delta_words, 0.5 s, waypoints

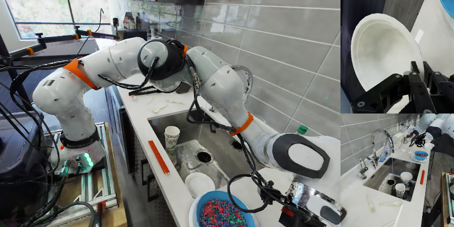R 254 501 106, -47 69 -56, 44 73 53, 12. Camera 774, 3 55 83, 100 -5 0

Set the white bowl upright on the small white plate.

R right 10 up 47 away 53 tipaway 1 ccw 7 close 1
